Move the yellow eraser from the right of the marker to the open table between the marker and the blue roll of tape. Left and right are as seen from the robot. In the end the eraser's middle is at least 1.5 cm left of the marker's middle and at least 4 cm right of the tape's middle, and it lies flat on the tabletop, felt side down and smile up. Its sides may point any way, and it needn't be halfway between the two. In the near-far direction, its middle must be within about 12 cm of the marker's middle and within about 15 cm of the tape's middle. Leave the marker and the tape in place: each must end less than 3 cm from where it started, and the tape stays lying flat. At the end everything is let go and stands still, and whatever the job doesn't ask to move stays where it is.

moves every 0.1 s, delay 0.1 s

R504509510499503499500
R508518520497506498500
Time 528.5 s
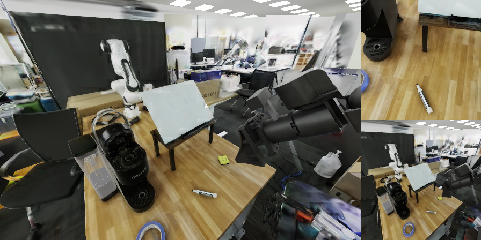C530 R541569320444566550565499576074

R513535536495511497500
R518552549491515494500
R520565553489517493500
R519568552488517494500
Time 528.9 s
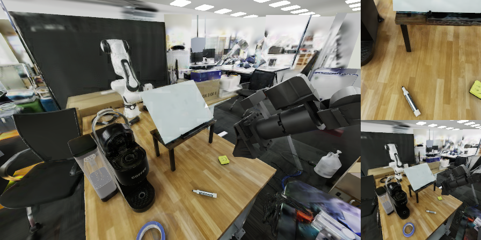C530 R546576332452569554574499567074

R518566549490517496500
R518563549491517496500
R518564548492518496500
R519565547492518496500
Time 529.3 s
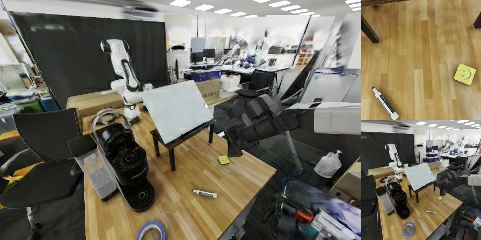C530 R552596348466578553585501553074

R518564548493519496500
R517561549494520496500
R514556545495519497500
R513553538496517497500
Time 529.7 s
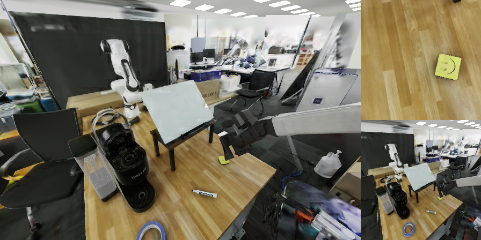C530 R557617362481585549593500536074

R512546528496515497500
R511541521496513498500
R509530514497510498500
R508523510498508499500
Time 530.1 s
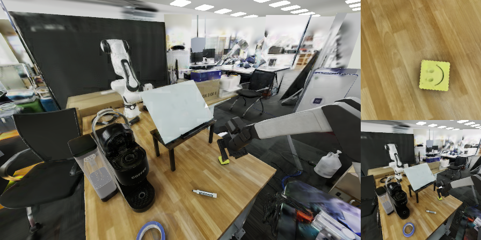C530 R559631371489587548597499524074

R507515506499505499500
R506512503499504499500
R506510502498503499500
R506510501498502499500
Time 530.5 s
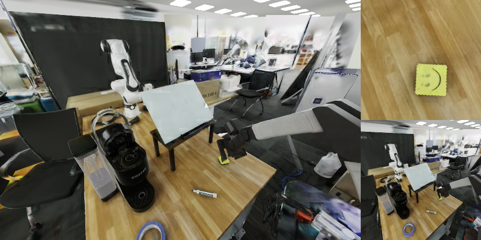C530 R560633373491587548598499520074

R506511500498502499500
R507512498497502498500
R506511498497502498500
R505508498
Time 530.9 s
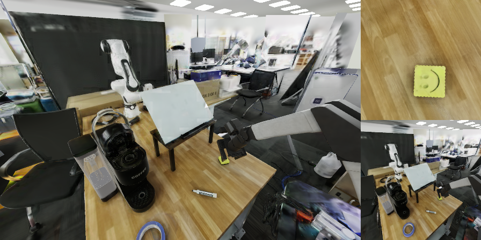C530 R560634373492587548598498519074

R502503499
hold
hold
hold
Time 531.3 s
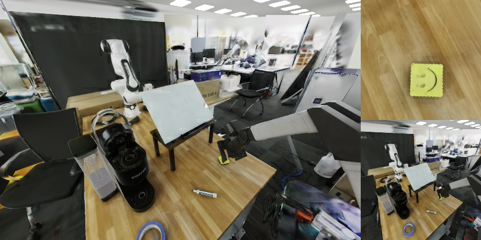C530 R561636373493588547598498518074

R501500497
R501500497
R500500498
hold
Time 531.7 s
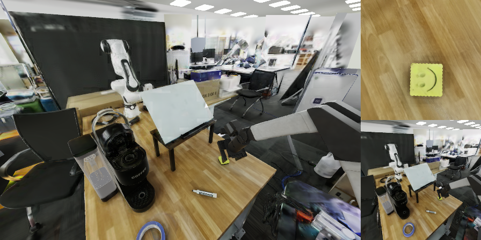C530 R561636373493588547598498518074

hold
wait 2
R500500509
R501501518500501500500
R500510526501502500500
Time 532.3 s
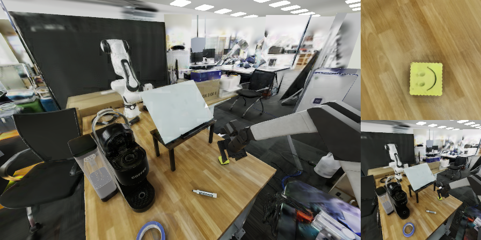C530 R561636373494588547598497518074

R502521527500503500500
R503521515
R502524511
R500520510
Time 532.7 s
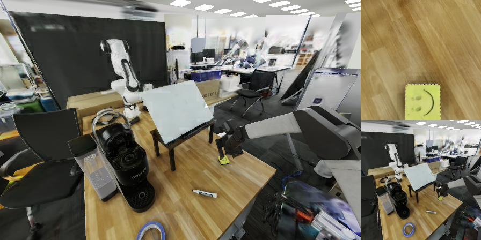C530 R561640381495588547599497516074

R498518514
R499514512
R499513512
R499510512
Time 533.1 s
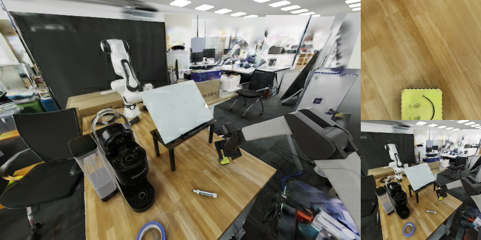C530 R561645383496589545599497515074

R498509514503500501500
R498509512
R498508511
R499509511
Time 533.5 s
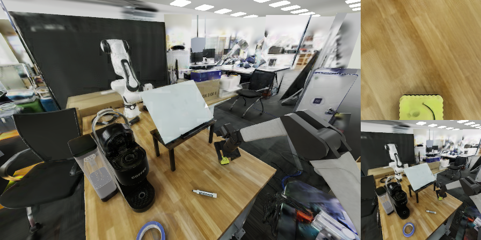C530 R561648384496589545599497515074

R499509511
R499508511
R499506509
R499504508
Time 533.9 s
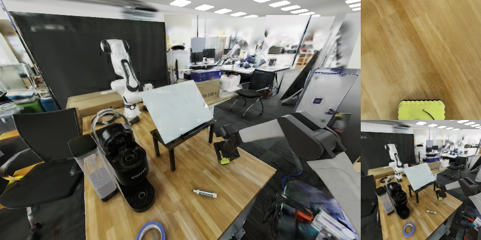C530 R561650386496589545599497515074

R499502507
R499502507
R500502507
R500502506
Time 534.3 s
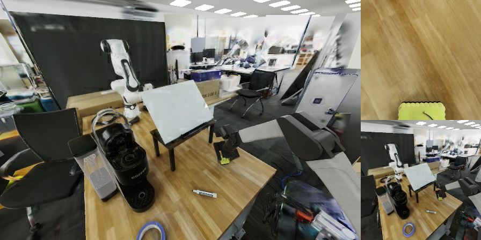C530 R560650386496589546599497515074

R500502504
hold
hold
hold
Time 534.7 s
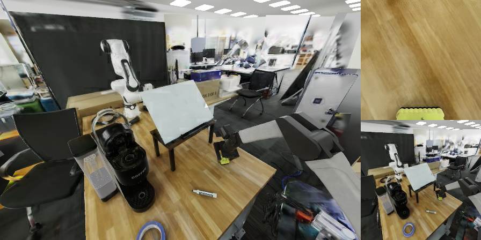C530 R561651388495588547599497514074

hold
hold
hold
R500500499499500500460
R499500499499500501460
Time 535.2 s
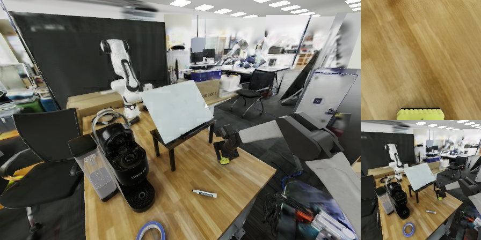C530 R560651388495588548599497515067

R500500498499500500460
R501501497499500500460
R501501497499500500460
R501501497499500500460
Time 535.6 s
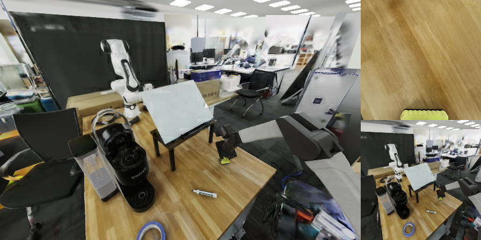C530 R560651388495588548599497515044

R499492495
R498482493
R487474480499499500490
R476465469
R464463456501495501490
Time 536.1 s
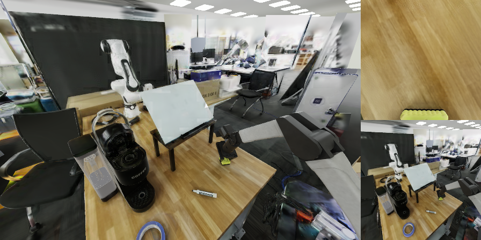C530 R560650386496589546599497515044

R453463451502492501490
R450470449503491502490
R453476450503492502490
R457482451503493502490
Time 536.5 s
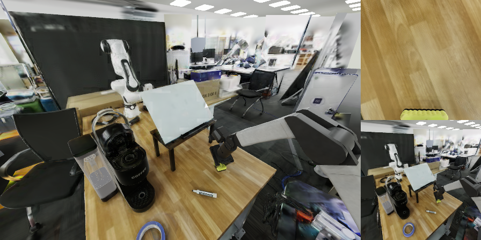C530 R547643368491590543597497526044

R457483454504494502490
R455483455505494503490
R453483455506494503490
R453484455506494504490
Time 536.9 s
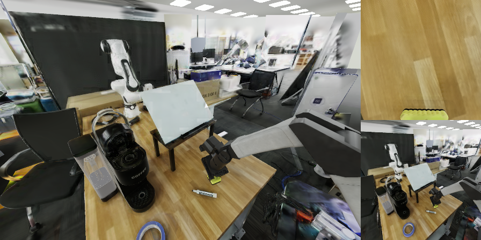C530 R534644350488591540593496537044

R453486455506494504490
R454488455505496504490
R454490455505497505490
R459494460504500505490
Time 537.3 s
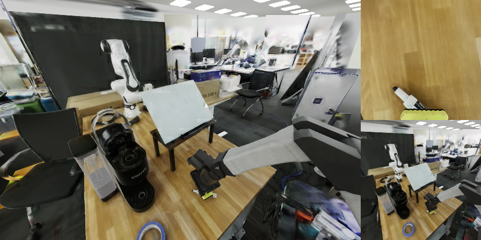C530 R520644333483590540589496546044

R464498465504502504490
R472503476503504503490
R478509484503505502490
R487511492502505502490
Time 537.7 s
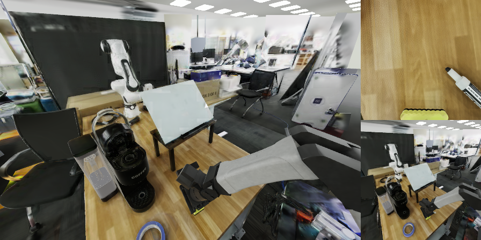C530 R508644320480589541587497549044

R493510497502504501490
R494504501503503502490
R493499502503502503490
R493497503503502503490
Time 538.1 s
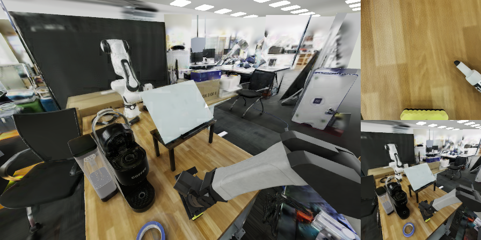C530 R508648319482589541588496547044

R494497502502502503490
R495497502502502502490
R495497501502502502490
R496497501
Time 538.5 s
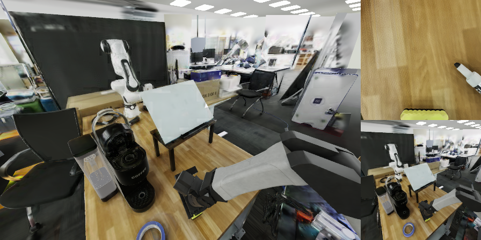C530 R507648319481589542589497546044

R496497501
R497498500
R498498499
R499499499
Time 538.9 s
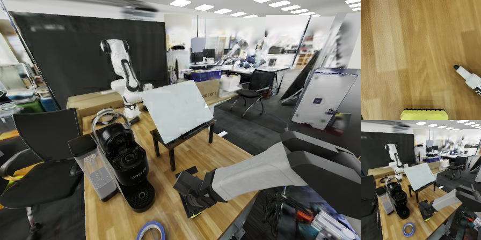C530 R507648320481588544589497545044

hold
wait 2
R500502500
R500506500
R500508500
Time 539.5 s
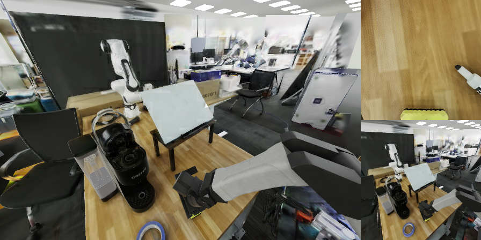C530 R506648320481588544589497545044

R501510500
R503512499
R504512498
R504510498
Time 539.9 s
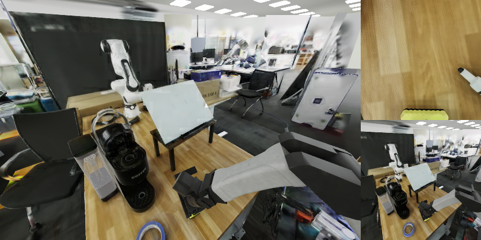C530 R505648320479587544589498545044

R504508498
R505507498499499498532
R505507498499499498532
R505506498499499498530
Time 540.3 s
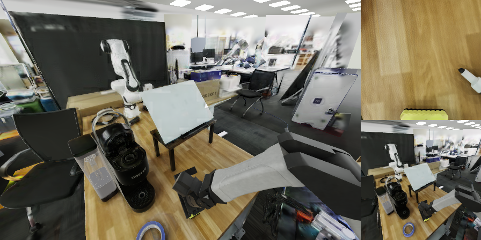C530 R505649320479587544589499545054

R505504498499500498511
R507492494
R509481491
R514465480
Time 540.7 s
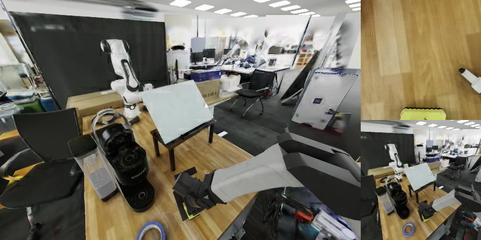C530 R505649320480587544589498545075

R517448472
R515443470
R514448472
R514470482
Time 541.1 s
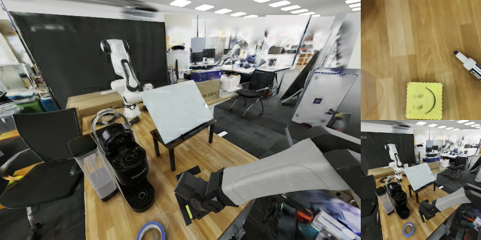C530 R508637312478587544589499546075

R517488490499502497500
R515497496499502496500
R513497497499501496500
R509495499
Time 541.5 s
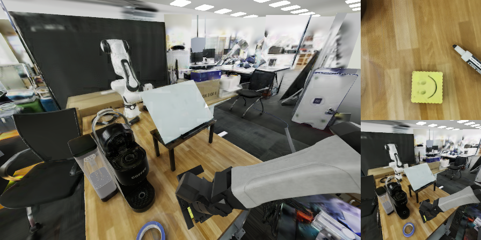C530 R509633309479587544589498546075

R508494500
R506494500
R503494500
R501494500
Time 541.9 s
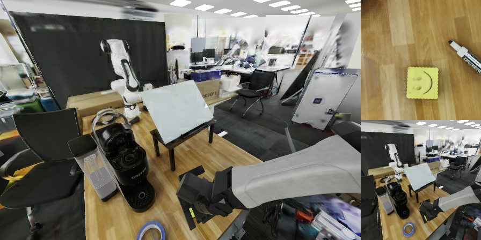C530 R511633308481588543589496546075

R500497500
hold
hold
hold
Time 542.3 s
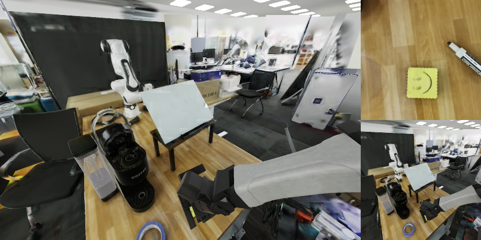C530 R511631308481588544589497546075

hold
hold
hold
hold
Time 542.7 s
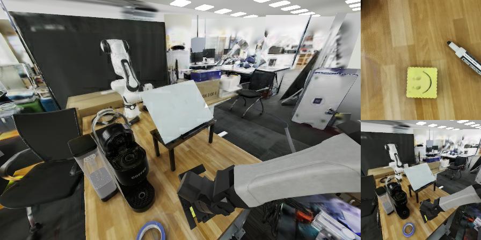C530 R511631308481588544589497546075

hold
hold
hold
hold
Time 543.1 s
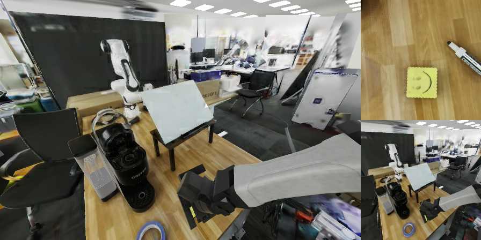C530 R511631308481588544589497546075

hold
hold
hold
hold
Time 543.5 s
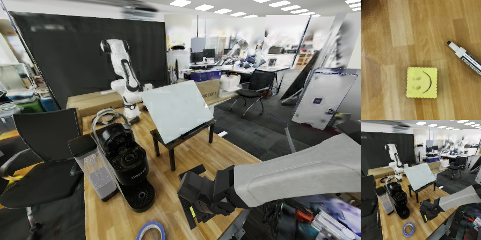C530 R511631308481588544589497546075

done
